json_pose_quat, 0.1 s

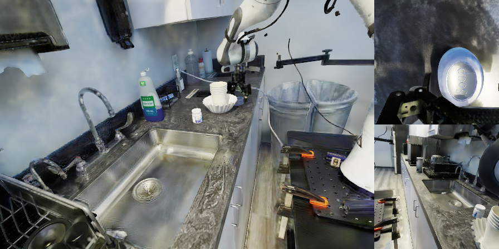R 429 -460 19, -1 2 -100, -83 56 2, 87. Camera 286 526 430, 39 -79 -47, -92 -37 -14
{"arm": {"position": [0.429, -0.460, 0.019], "rotation": [0.002, 0.467, -0.884, -0.012], "gripper": 0.087}}

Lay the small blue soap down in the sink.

{"arm": {"position": [0.432, -0.465, 0.014], "rotation": [0.001, 0.468, -0.884, 0.001]}}
